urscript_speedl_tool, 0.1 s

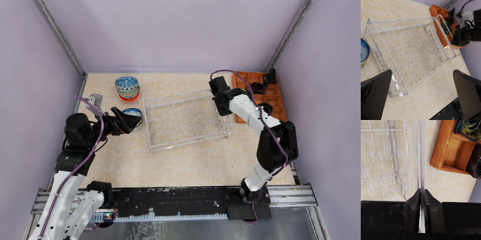R 244 789 515, 27 82 50, 90 -40 17, 5. L -179 633 378, 53 21 82, 73 -61 -31, 91. Camera 924, 2 86 51, 100 -2 0

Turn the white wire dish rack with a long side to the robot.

speedl(in_tool([-0.005, -0.002, -0.004, -0.01, -0.01, 0.03]), a=5) # right
rq_move(255) # right
speedl(in_tool([0.000, 0.000, 0.000, 0.00, 0.00, 0.00]), a=5) # left
rq_move(1) # left
